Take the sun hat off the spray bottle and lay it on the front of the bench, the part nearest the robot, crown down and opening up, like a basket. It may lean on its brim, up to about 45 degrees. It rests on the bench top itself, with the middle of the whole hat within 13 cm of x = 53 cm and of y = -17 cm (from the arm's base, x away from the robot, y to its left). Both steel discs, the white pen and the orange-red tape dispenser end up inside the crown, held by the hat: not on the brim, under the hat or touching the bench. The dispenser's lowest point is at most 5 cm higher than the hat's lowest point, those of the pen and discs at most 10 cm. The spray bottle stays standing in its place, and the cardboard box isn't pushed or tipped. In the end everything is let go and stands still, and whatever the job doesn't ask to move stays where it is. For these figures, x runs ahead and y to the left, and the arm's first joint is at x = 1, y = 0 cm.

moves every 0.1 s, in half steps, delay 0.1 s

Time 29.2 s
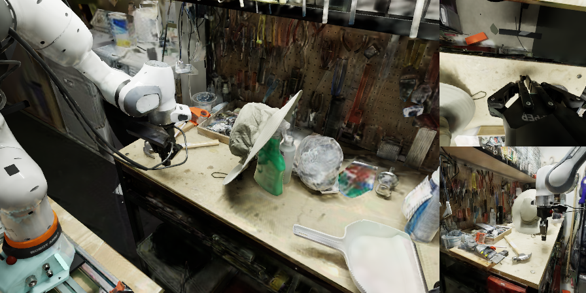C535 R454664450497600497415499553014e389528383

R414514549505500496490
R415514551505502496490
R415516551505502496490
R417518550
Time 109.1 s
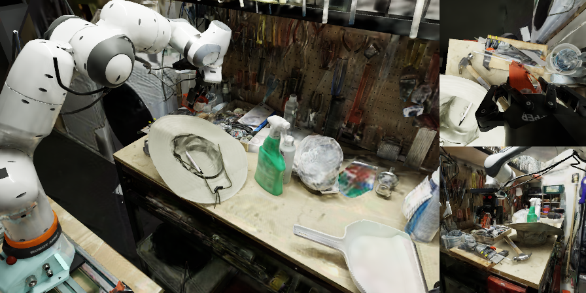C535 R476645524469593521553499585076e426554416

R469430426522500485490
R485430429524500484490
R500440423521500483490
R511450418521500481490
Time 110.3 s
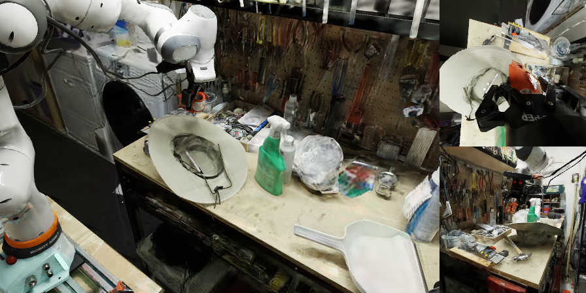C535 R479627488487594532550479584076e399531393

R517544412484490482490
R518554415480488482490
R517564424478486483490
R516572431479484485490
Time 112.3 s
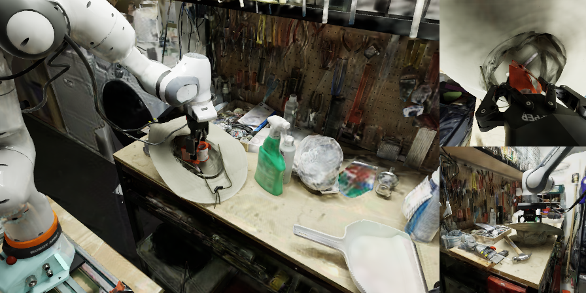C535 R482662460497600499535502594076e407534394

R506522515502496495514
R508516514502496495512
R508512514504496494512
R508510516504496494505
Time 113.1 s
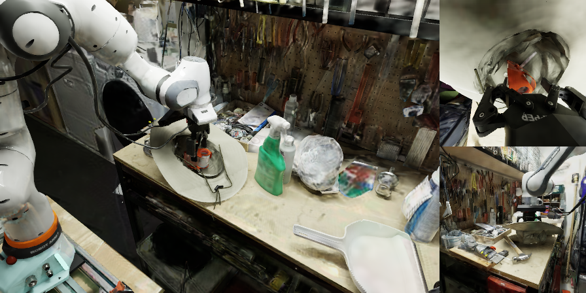C535 R483665461499600500534500594088e408534395

hold
hold
hold
R499470498
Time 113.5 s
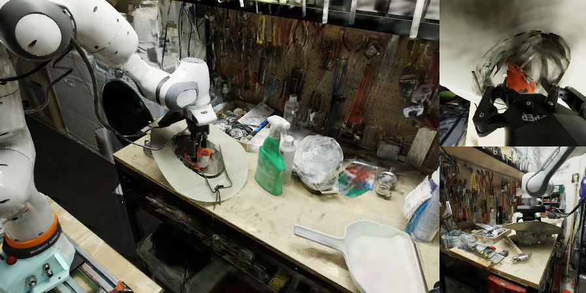C535 R483665462500600500533500594088e409534395

R499442498
R501414497
R498394494
R491384493
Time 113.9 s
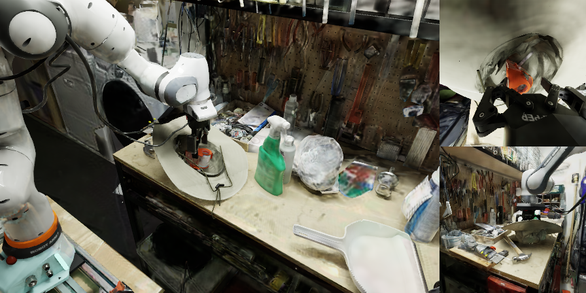C535 R484660463502600500533499594088e406533394

R486384493500500506500
R480386488501500508500
R476390484501498508500
R472394479502496510500
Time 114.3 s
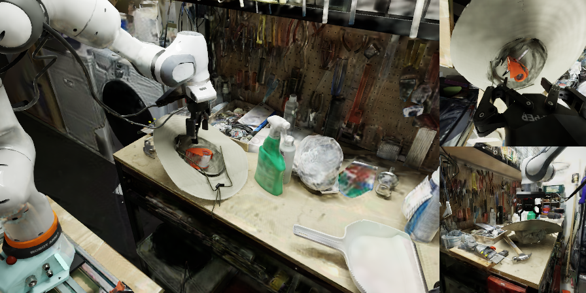C535 R485645462503600499535499594088e398530391

R469398476502496510500
R471426481502496510500
R476452488504496509500
R480476493504496509500
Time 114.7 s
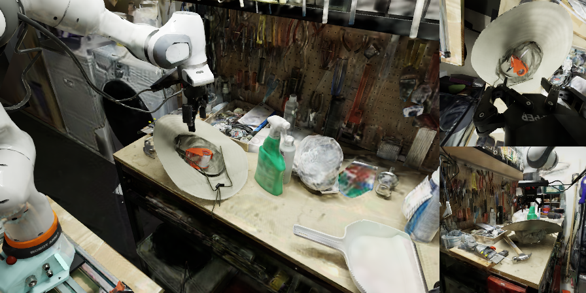C535 R483632459504600499535500594088e391529388

R483488496502496510500
R483492496502496510500
R483492496502496510500
R488490498503496507500
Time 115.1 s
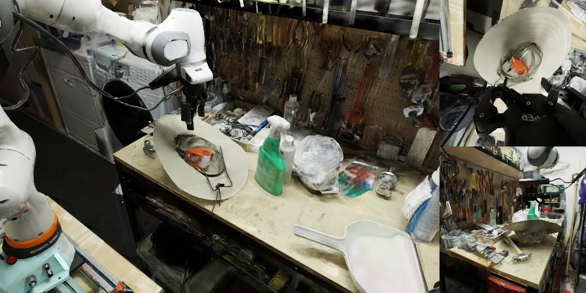C535 R482631459502600499535500594088e390528388

R494490500502498506500
R498490501
R500494500
hold
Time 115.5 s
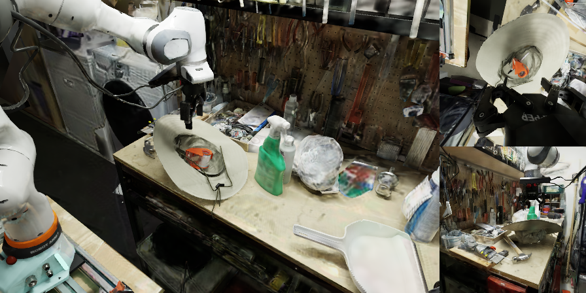C535 R481630459499600500533500594088e390528388

hold
hold
hold
hold
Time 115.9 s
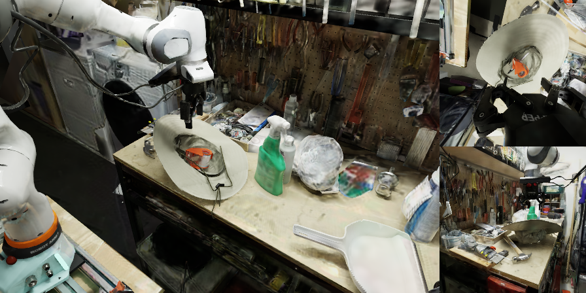C535 R481630459499600500533500594088e390528388

hold
hold
hold
hold
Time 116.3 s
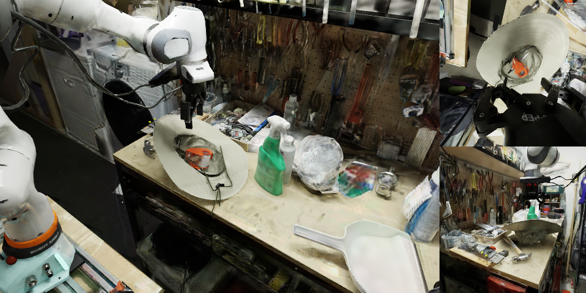C535 R481630459499600500533500594088e390528388

hold
hold
hold
hold
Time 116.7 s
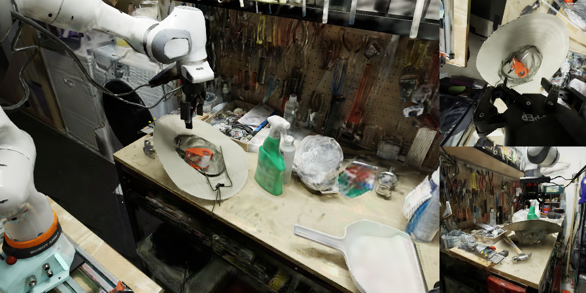C535 R481630459499600500533500594088e390528388

done
